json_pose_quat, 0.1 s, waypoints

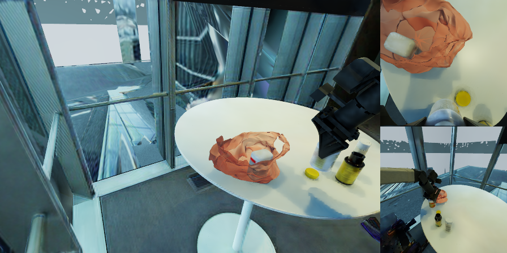R 431 58 133, 46 14 -88, 27 -96 -2, 52. Camera 251 599 440, 76 -42 -49, -48 -88 2
{"arm": {"position": [0.431, 0.058, 0.133], "rotation": [0.043, -0.960, -0.128, -0.245], "gripper": 0.052}}

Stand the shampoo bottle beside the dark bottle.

{"arm": {"position": [0.404, 0.111, 0.108], "rotation": [0.033, -0.965, -0.100, -0.242], "gripper": 0.040}}
